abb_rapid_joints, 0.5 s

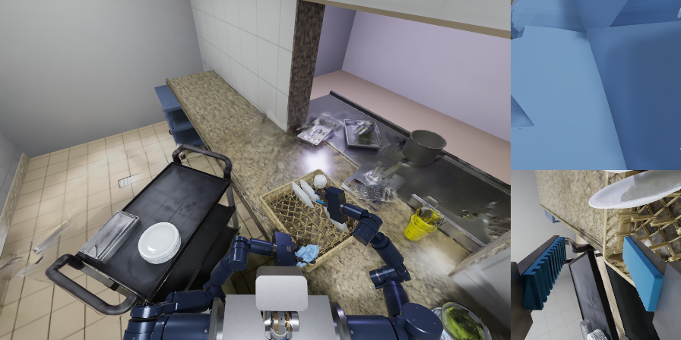R joints 152 -71 52 102 40 -75 -69, 581 -248 290, 73 49 -47, -41 -25 -88, 40. L joints -110 -121 150 -112 -29 78 -1, 270 -160 294, -5 -95 -30, -97 -2 23, 37. Camera -94 40 1181, 70 3 -71, 1 -100 -3
T_ROB_R: MoveAbsJ [151.6,-71.5,52.1,102.1,40.3,-75.3,-69.1], vmax, fine, tool0;
T_ROB_R: g_MoveTo 40.4;
T_ROB_L: MoveAbsJ [-110.0,-120.9,150.1,-111.8,-28.6,78.1,-1.5], vmax, fine, tool0;
T_ROB_L: g_MoveTo 36.9;

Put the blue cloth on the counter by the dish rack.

T_ROB_R: MoveAbsJ [151.8,-71.2,52.3,101.8,40.9,-75.4,-69.4], vmax, fine, tool0;
T_ROB_R: g_MoveTo 39.6;
T_ROB_L: MoveAbsJ [-109.6,-120.9,152.3,-104.2,-29.2,73.3,10.2], vmax, fine, tool0;
T_ROB_L: g_MoveTo 0.0;
